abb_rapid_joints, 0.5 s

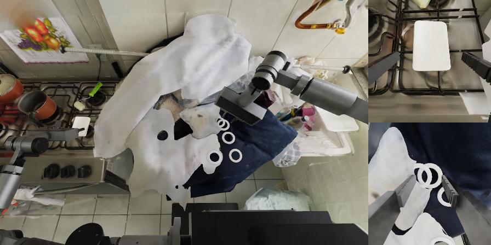R joints 29 109 -29 -44 130 78 87, 447 -28 240, 19 5 -98, -51 -85 -14, 39. L joints 36 11 -35 -83 -81 54 -3, 466 718 100, 57 2 -82, 0 -100 -3, 92. Camera 83 159 893, 47 0 -88, 0 -100 0
T_ROB_R: MoveAbsJ [29.2,109.2,-29.0,-43.8,129.6,78.3,87.0], vmax, fine, tool0;
T_ROB_R: g_MoveTo 39.0;
T_ROB_L: MoveAbsJ [35.8,11.1,-35.3,-83.5,-80.7,54.3,-2.5], vmax, fine, tool0;
T_ROB_L: g_MoveTo 91.6;

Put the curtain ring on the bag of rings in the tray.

T_ROB_R: MoveAbsJ [28.2,111.6,-30.0,-42.0,128.8,79.1,87.8], vmax, fine, tool0;
T_ROB_R: g_MoveTo 29.8;
T_ROB_L: g_MoveTo 91.9;
